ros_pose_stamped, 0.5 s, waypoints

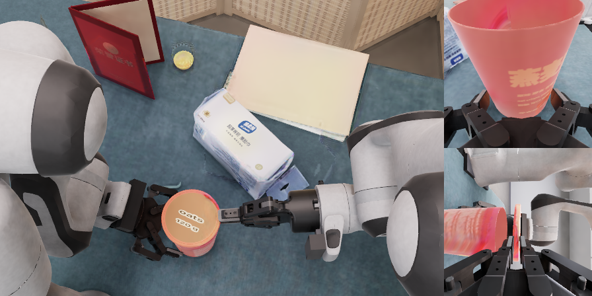R 238 27 157, -27 96 -7, -1 7 100, 9. L 221 117 24, 1 -85 -53, -100 -1 -1, 82. Camera 21 -9 1005, 37 9 -92, 22 -97 0
right_pose: {position: {x: 0.2384, y: 0.0266, z: 0.1571}, orientation: {x: 0.096, y: -0.727, z: -0.673, w: 0.097}}
right_gripper: {position: 0.0085}
left_pose: {position: {x: 0.2205, y: 0.1166, z: 0.0235}, orientation: {x: 0.620, y: -0.616, z: 0.347, w: 0.340}}
left_gripper: {position: 0.0816}

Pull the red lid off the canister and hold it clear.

right_pose: {position: {x: 0.2404, y: 0.0260, z: 0.1595}, orientation: {x: 0.096, y: -0.722, z: -0.678, w: 0.096}}
right_gripper: {position: 0.0002}
left_pose: {position: {x: 0.2205, y: 0.1165, z: 0.0235}, orientation: {x: 0.620, y: -0.616, z: 0.347, w: 0.340}}
left_gripper: {position: 0.0600}
